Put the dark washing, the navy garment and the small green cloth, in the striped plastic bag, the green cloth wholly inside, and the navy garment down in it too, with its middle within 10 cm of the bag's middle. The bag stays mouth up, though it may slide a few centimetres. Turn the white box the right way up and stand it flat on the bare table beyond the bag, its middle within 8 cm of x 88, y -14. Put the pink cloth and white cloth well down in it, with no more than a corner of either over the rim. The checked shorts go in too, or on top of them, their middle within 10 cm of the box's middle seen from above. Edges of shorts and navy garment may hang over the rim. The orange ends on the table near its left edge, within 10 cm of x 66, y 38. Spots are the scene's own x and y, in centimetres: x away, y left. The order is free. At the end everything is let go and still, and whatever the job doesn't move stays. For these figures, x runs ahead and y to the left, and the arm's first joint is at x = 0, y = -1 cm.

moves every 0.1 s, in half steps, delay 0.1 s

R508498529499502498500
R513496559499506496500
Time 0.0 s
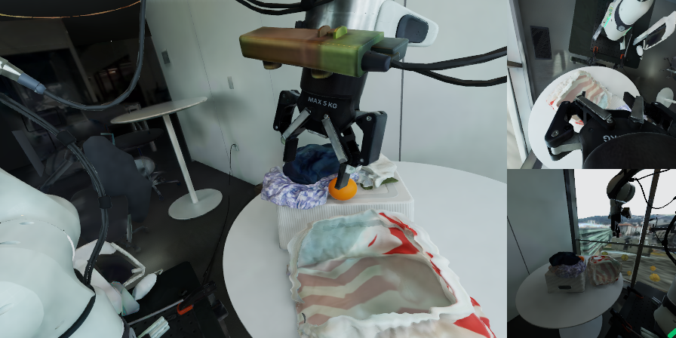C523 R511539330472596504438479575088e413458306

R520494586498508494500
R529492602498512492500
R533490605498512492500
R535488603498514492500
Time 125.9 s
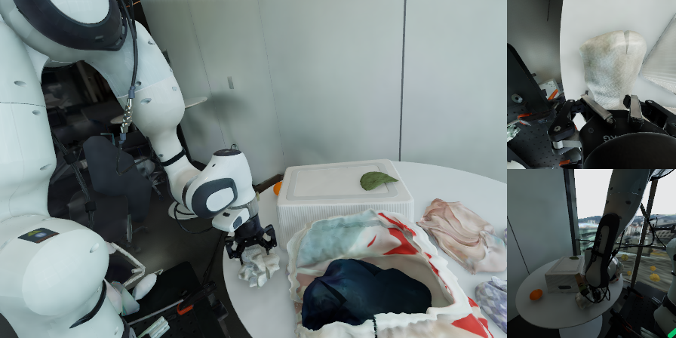C523 R474631388500600499599501516080e432469348

R504502483
R502502485
R498502486
R496502491
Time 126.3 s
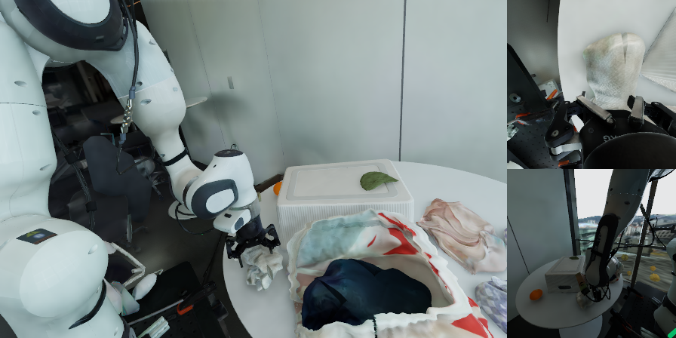C523 R475631387500600500599500515088e432469348

R495500495
R498500499
hold
hold
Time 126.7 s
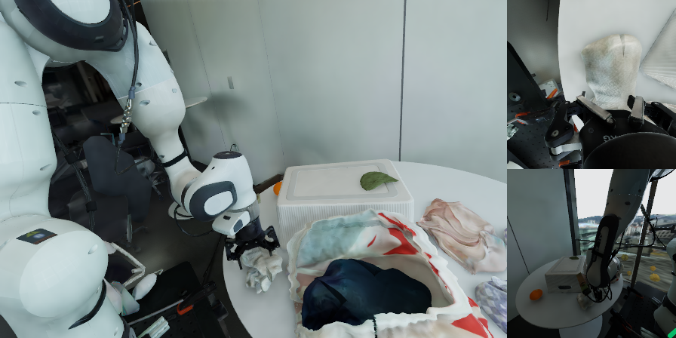C523 R474631386500600500599500515088e432469348

hold
hold
hold
hold
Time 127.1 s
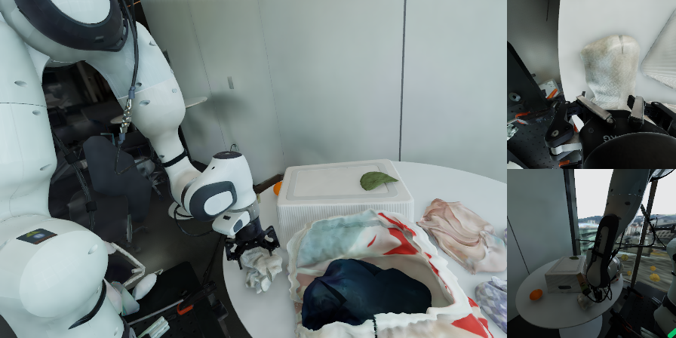C523 R474631386500600500599500515088e432469348

R498474501
R498450501
R498428501
R491412498
R484406496
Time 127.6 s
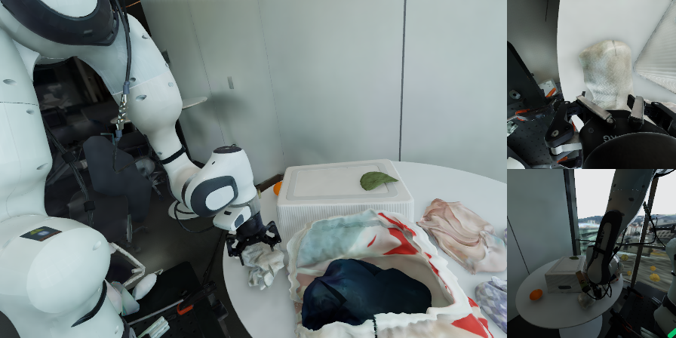C523 R476627387501600501599498517088e430467344

R480406493
R479432491497504503500
R479456489497504503500
R480480489497504503500
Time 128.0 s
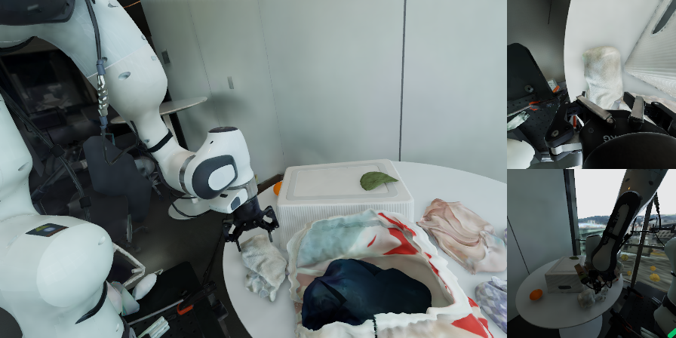C523 R476615388501600502599499517088e426462333

R484492488495504503500
R489498488494504502500
R491498490494504502500
R492496494
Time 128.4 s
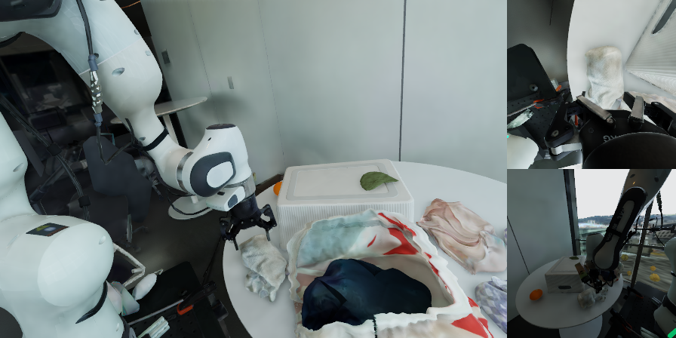C523 R475614387500600501599500516088e426461330

R495496497
R498496499
hold
hold
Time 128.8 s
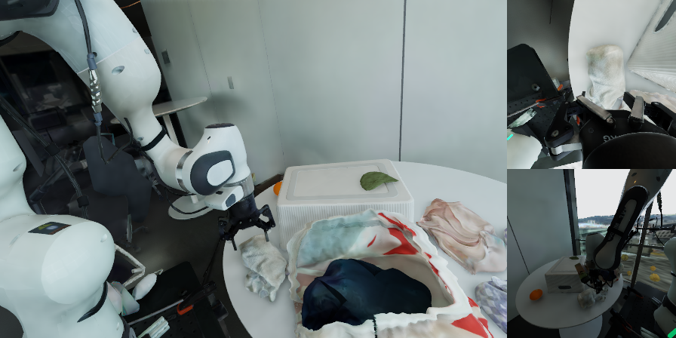C523 R474614386500600500599500515088e425461329

hold
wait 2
R500456500500484500500
R500410500500468500500
R505370503502456499500
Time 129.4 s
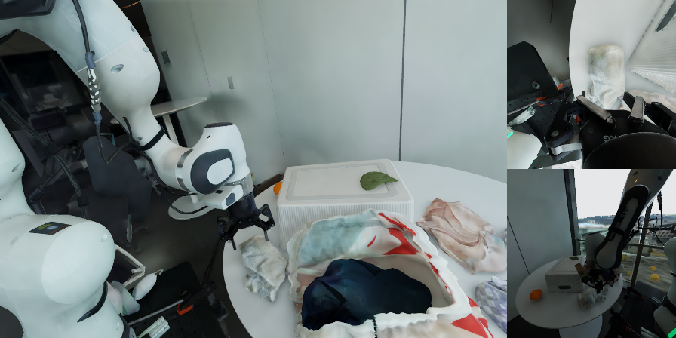C523 R474612386500600498598500519088e425461326

R510342506504452501500
R522352507506450500500
R533370506504452501500
R546402511504448501500
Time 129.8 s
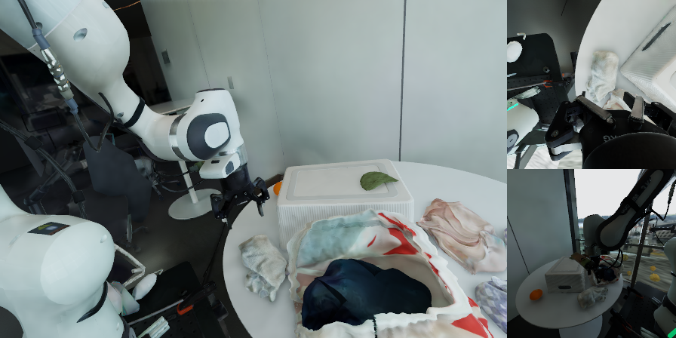C523 R475592387500600499592500540088e420459308

R560424517500444500500
R577448525500440500500
R589462533498438501500
R595476541496440501500
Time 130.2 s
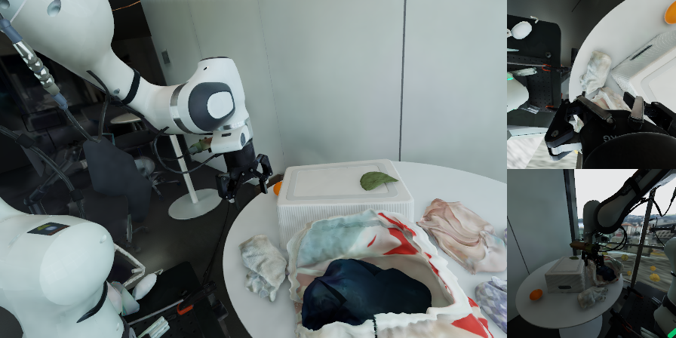C523 R482580388501600501578499562088e419459301

R597488549496442501500
R598496557497444503500
R598500559495444503500
R602500560495444503500
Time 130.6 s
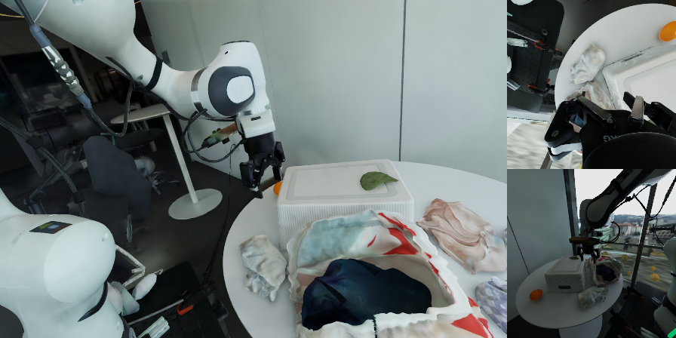C523 R495575392501600502558498581088e423459308

R602500560496444501500
R605500562496444501500
R602500560496444501500
R604500560496444501500
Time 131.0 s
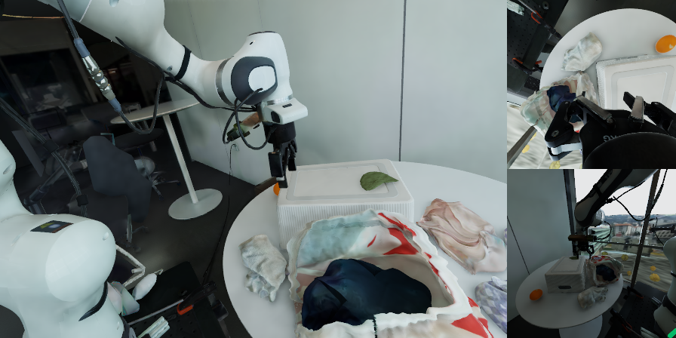C523 R508573397501600501535499594088e426460321

R606502559496444501500
R608504559496444501500
R610506558497444503500
R609508561499444502500
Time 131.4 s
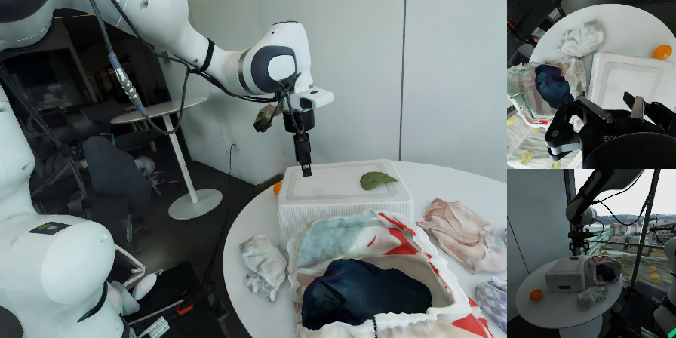C523 R522571402501600500510499599088e430463333

R609508563499444502500
R608510565499444502500
R606512566499442504500
R606514567499442504500
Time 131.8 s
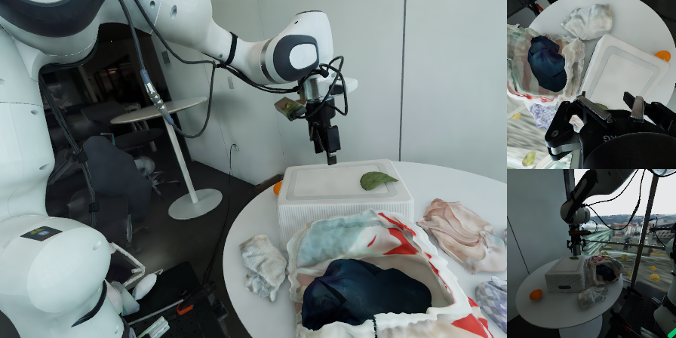C523 R536568407502600499485501599088e437469344

R606516567501442504500
R604518568501444504500
R598520566502448506500
R580524562503456505500
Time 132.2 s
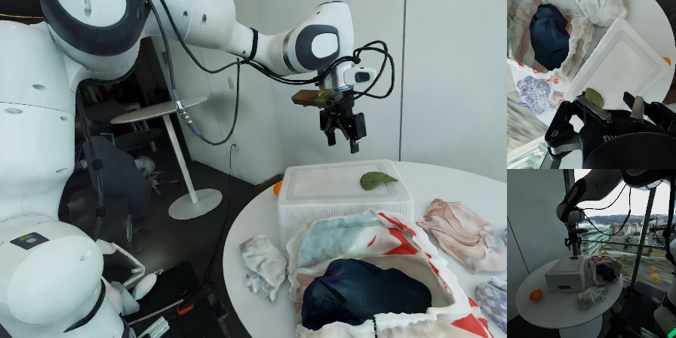C523 R549566412502600498461503592088e445477352

R571526558503462505500
R559528553503466505500
R550526551505470505500
R546526548505474505500
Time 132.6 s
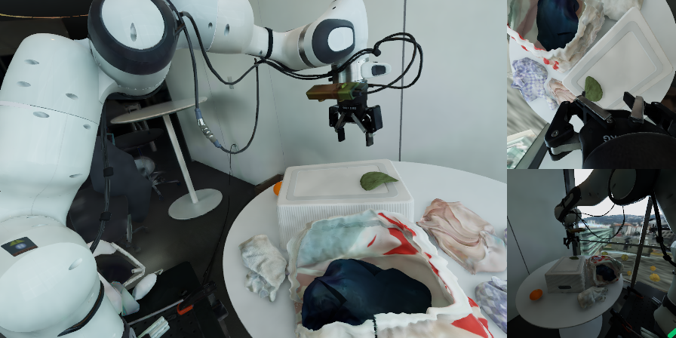C523 R558565415502600497447504585088e453485356

R538528544505476505500
R533528541505478505500
R527530539508482506500
R525530539508482506500
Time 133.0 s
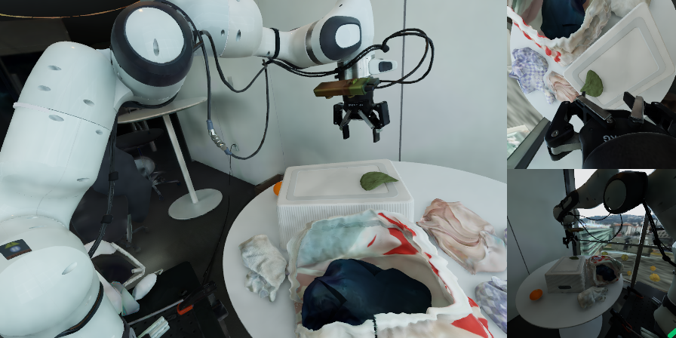C523 R562564417502600496440505580088e458490358

R526530537508482506500
R524530537508482506500
R519532534508486506500
R514532531508488506500
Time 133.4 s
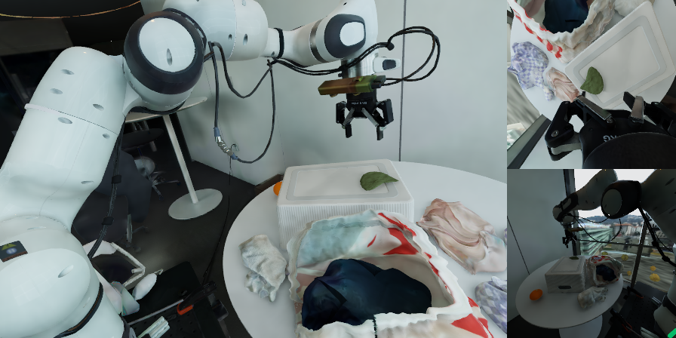C523 R565564418502600496437505577088e460493358

R510532530508490506500
R508532529510490506500
R506532530510490506500
R506532530510490506500
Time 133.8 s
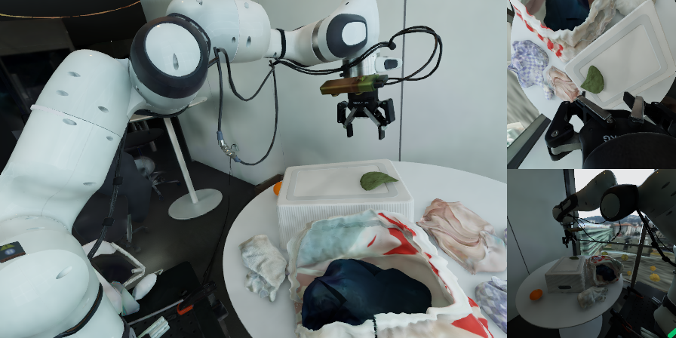C523 R566564419502600496436504577088e462495359

R508528523507492504500
R508520516504496501500
R504510509
R502500506
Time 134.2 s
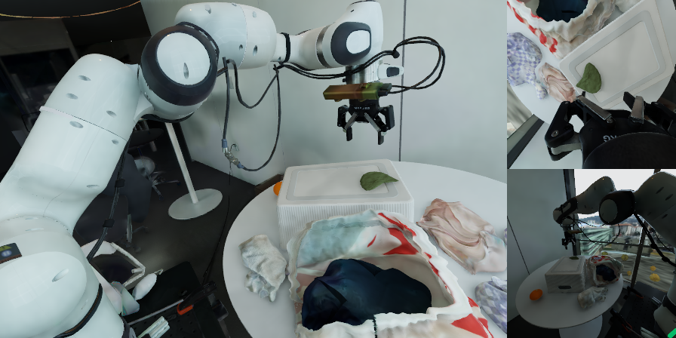C523 R566568421499600499433500575088e464498359

R499494504
R501492502
R500496500
hold
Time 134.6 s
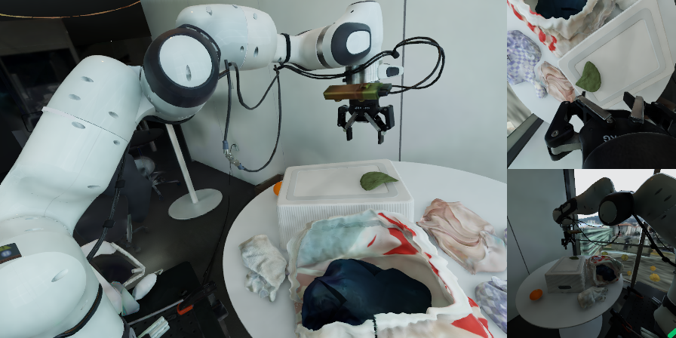C523 R566568422500600500433500574088e464499359

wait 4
R497500497
R497500497
R497500497
R495498497
R495498497
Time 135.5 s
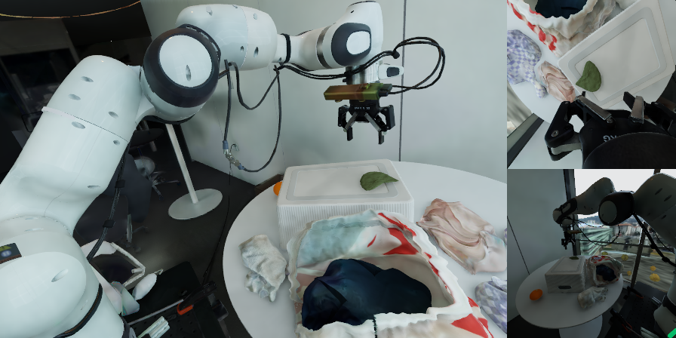C523 R567568422500600500433500574088e464499359

R496498499
hold
hold
hold
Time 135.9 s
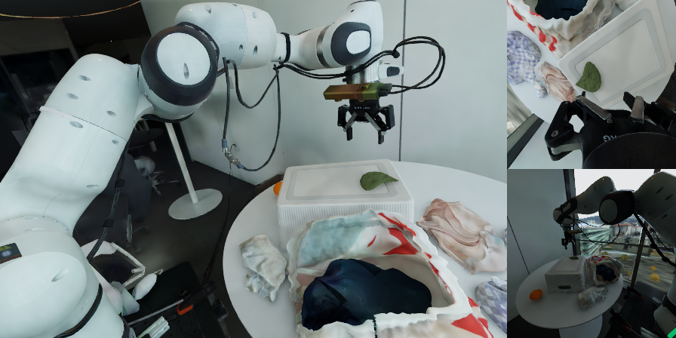C523 R566568422500600500433500574088e464498359

hold
hold
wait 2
R499530498
R495560497498498501500
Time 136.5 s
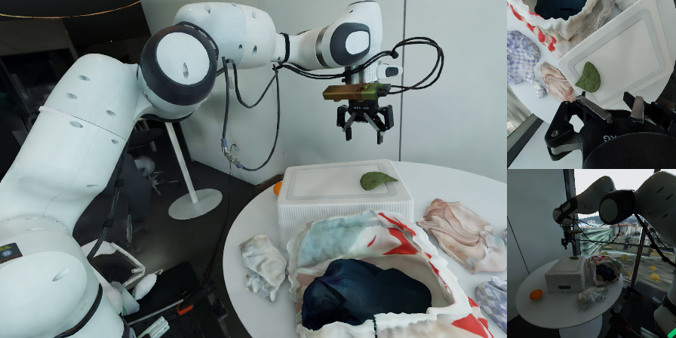C523 R566568422500600500433500574088e463498359

R491584496
R491598498
R494596500
R496588501
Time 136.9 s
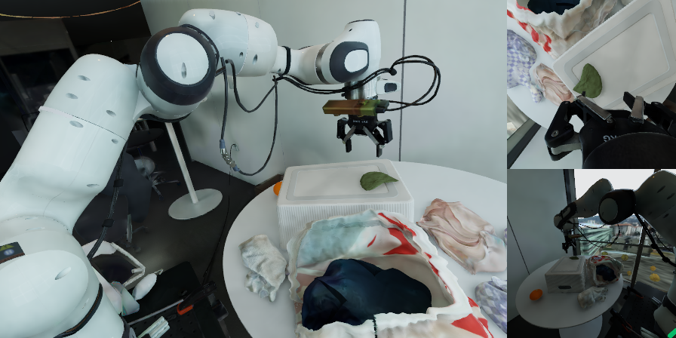C523 R565579422500600499434500575088e463498360

R499574502502494499500
R501560504502494499500
R502548506502494499500
R502540506502494501500
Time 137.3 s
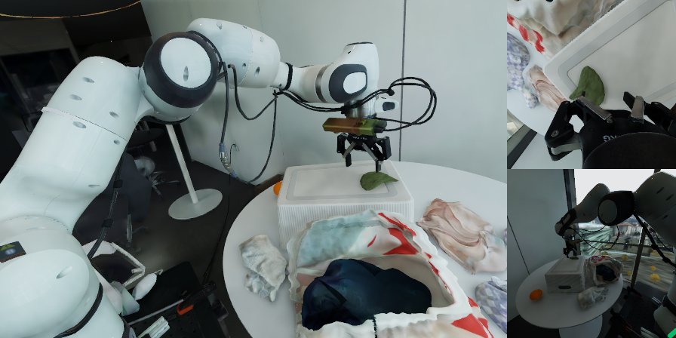C523 R564589421500600499434501575088e462499361

R504532507502494501500
R504528507502494501500
R506528509502494501500
R506528509502494501500
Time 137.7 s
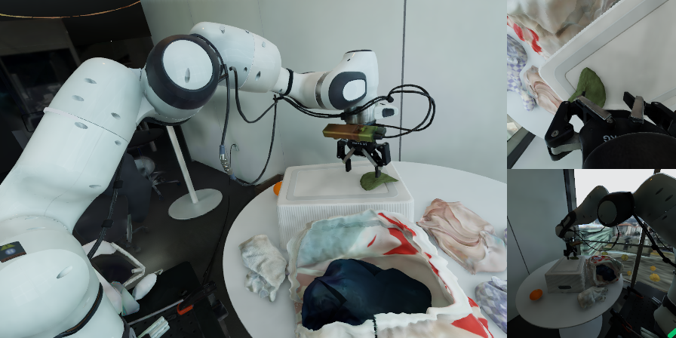C523 R564593421500600498434502575088e463500362

R506526509502494501500
R506526509504494501500
R506524509504494501500
R504520509504494501460
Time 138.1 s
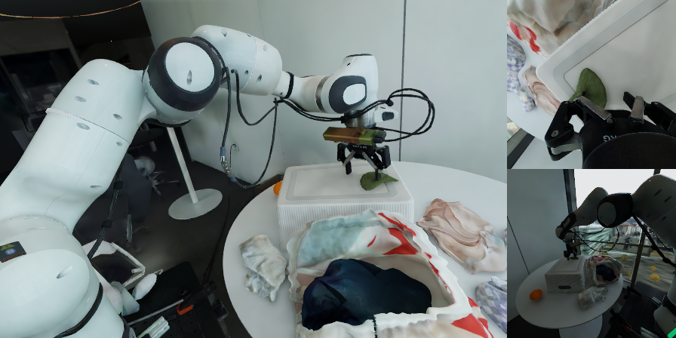C523 R564595421501600498434502575088e463501362

R504516509504494501460
R505512511502494501460
R500516508503494503460
R496522509502494506460
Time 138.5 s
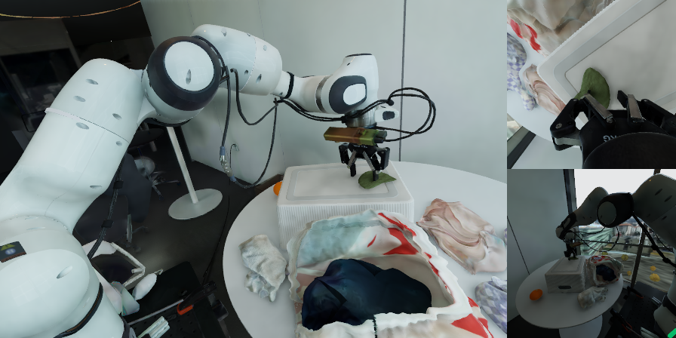C523 R565595421502600499434502575061e463500362

R494526510502494506460
R494530508502494506460
R492534508502494506464
R493534506502494506467
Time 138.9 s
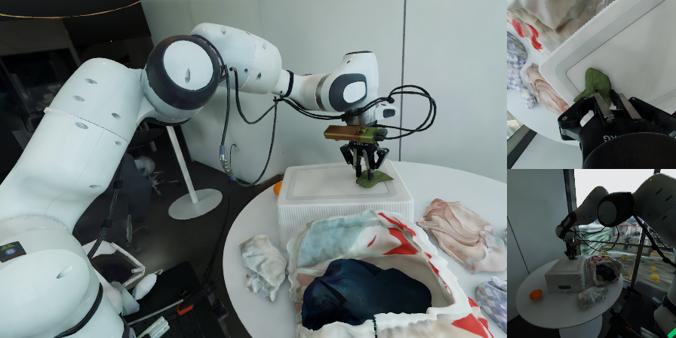C523 R566593421503600499434502575030e463500362

R495536503500494506474
R495536503500494506474
R495536503500494506476
R496538499500494506482
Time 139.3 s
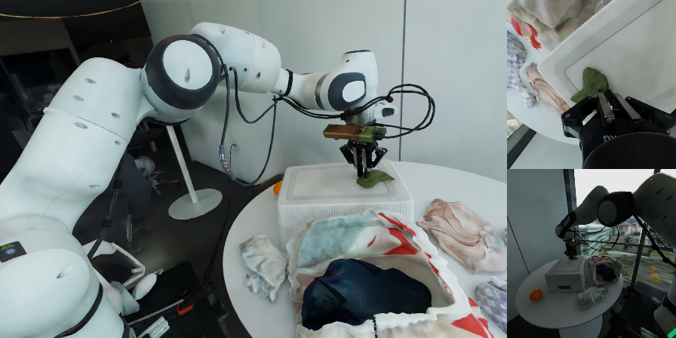C523 R565593422503600500434502575015e462500362

R497538497500494506489
R497538497500494506491
R497538497500494506491
R497536497500496506491
R497536497500496506491
R497536497500496506491
R497536497500496506491
R497536497500496506491
R497536497500496506491
R497536497500496506491
R497536497500496506491
R497536497500496506491
R497536497500496506491
R497536497500496506491
R499536496500496506491
R499536496500496506491
R499520496500496506491
R497504497500496506491
R497488497500496506491
R497474497500496506491
R497436497500496506491
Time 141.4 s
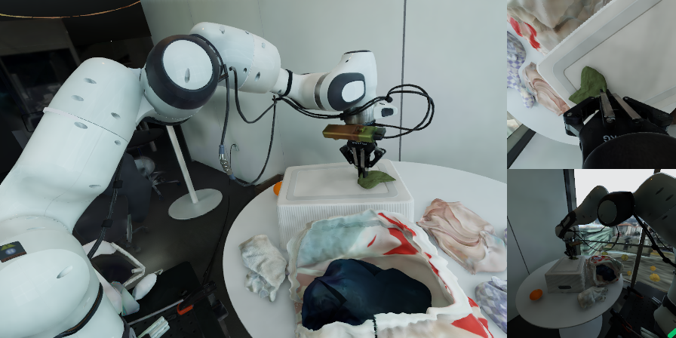C523 R565593422502600500434502575009e462499362

R499400496500496506491
R495386481499480504491
R491388465499466504491
R488412447497452505491
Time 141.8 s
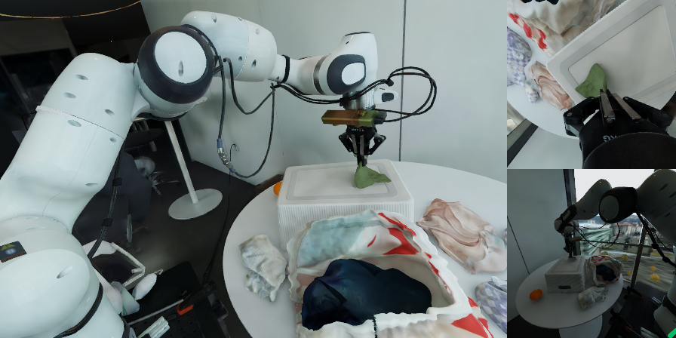C523 R564581422502600501431501572009e461496360

R483436434497444505491
R480458431495444505491
R476472438497450505491
R477478450497456505491
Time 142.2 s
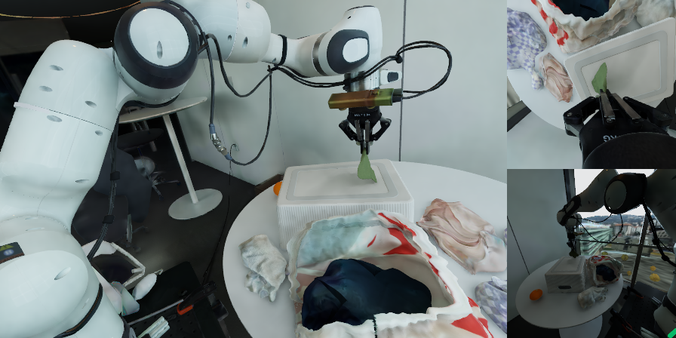C523 R564570414502600500416501555009e459489355

R478484464499466504491
R484486471499470502491
R487488474499474502491
R492488477498476501491
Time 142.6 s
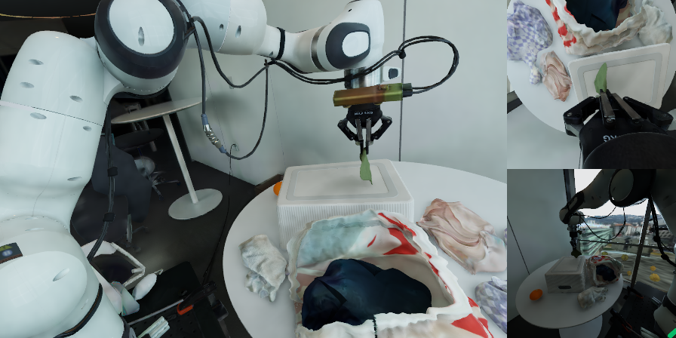C523 R561568409500600500409500541009e457485352

R494488477500476500491
R496486478500476500491
R498486478500476500491
R501488481500482500491
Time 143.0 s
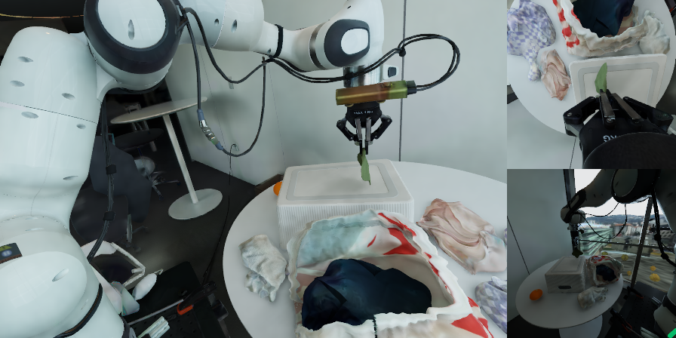C523 R560567407500600500406500533009e456483350

R503492487500486500491
R504494491500490500491
R503496495500492500491
R505496495500492500491
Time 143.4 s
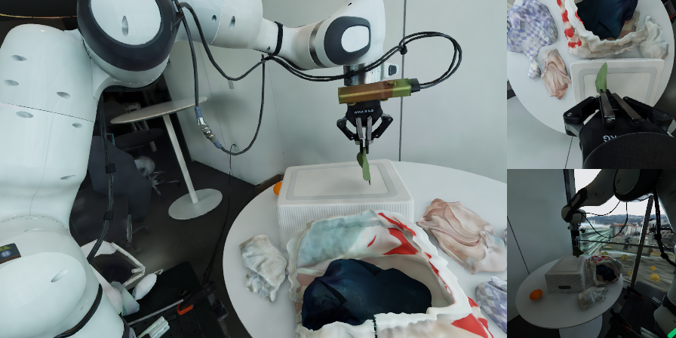C523 R560566406500600500404500530009e455482349

R505496495500492500491
R505496495
R505496497
R504496499
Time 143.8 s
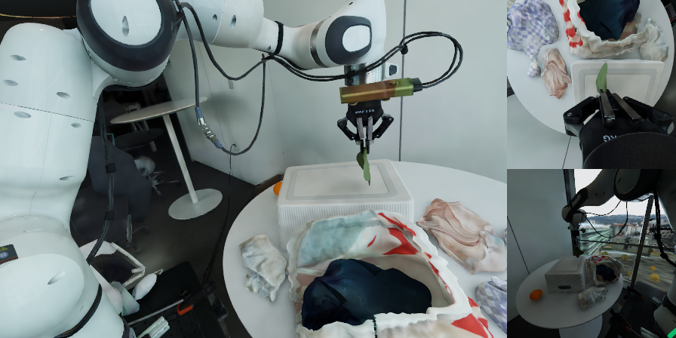C523 R560566405500600500404500527009e455481349

hold
hold
hold
hold
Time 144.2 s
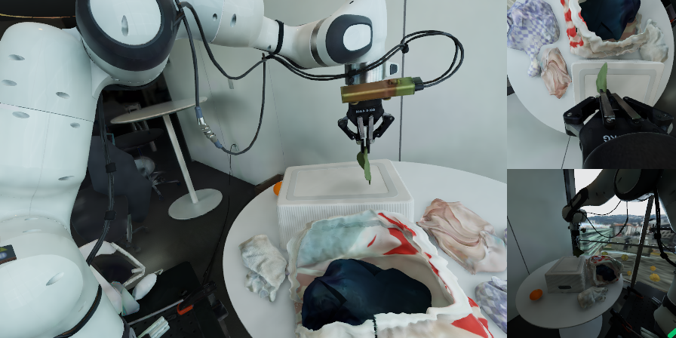C523 R560565405500600500403500526009e456481348

hold
hold
hold
hold
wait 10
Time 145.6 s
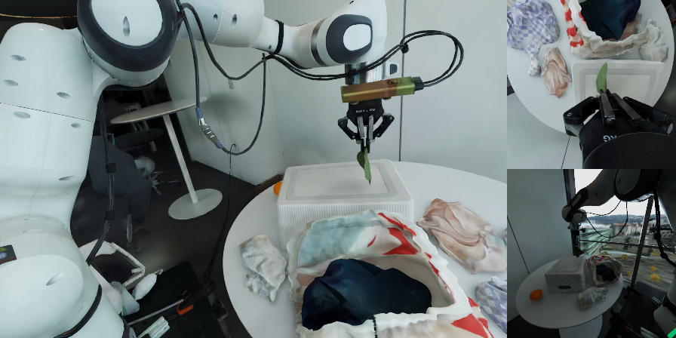C523 R560565405500600500403500526009e456482348

hold
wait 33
R491500471500486500491
R483500442500470500491
R476500415500456500491
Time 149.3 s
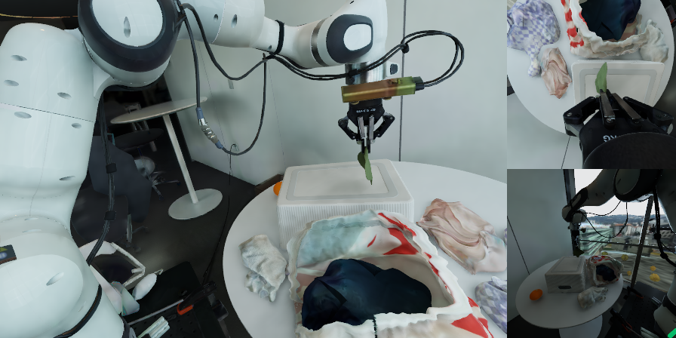C523 R560566404499600499403500524009e455481348

R471496398501450498491
R468492393503446497491
R462492392503444497491
R460492395505442497491
